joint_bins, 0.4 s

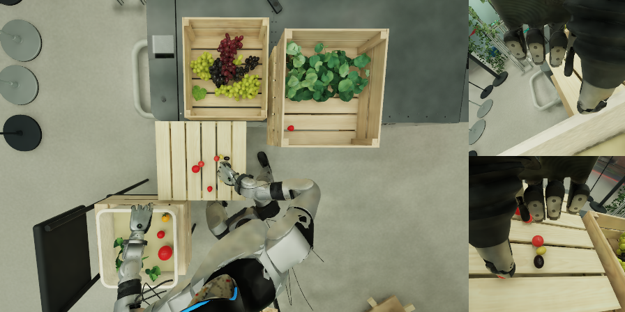R joints -14 -38 68 -10 -86 23 19, 149 -73 219, -12 -4 -99, 74 66 -11, 62, tips -14 54 143, -12 137 145, -20 81 88, -31 82 80, -48 89 77. L joints 1 84 -31 2 63 -9 21, 204 288 277, 1 18 -98, 77 -63 -11, 45, tips 4 64 143, 3 124 144, 11 84 89, 24 88 82, 39 94 78. Camera 252 -172 987, -8 6 -99, -56 -83 0

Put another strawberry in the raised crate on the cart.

125 155 138 152 114 132 130 201 128 128 128 128 128 128 128 128 128 128 128 128 128 128 128 105 109 119 121 137 115 108 144 128 128 128 128 128 128 128 128 128 128 128 128 128 128 128
